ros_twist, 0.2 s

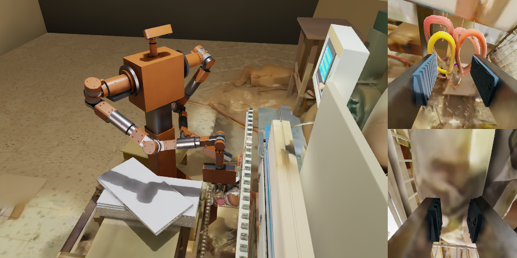R 557 -41 117, 5 3 -100, 79 61 5, 19. L 401 204 101, 78 47 -42, 60 -77 24, 37. Camera 1233 -819 1195, -62 55 -56, 67 75 0

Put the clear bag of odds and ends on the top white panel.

right_twist: {linear: {x: 0.001, y: 0.001, z: 0.060}, angular: {x: 0.00, y: 0.00, z: 0.00}}
right_gripper: {position: 0.012}
left_twist: {linear: {x: 0.000, y: 0.000, z: 0.000}, angular: {x: 0.00, y: 0.00, z: 0.00}}
left_gripper: {position: 0.037}
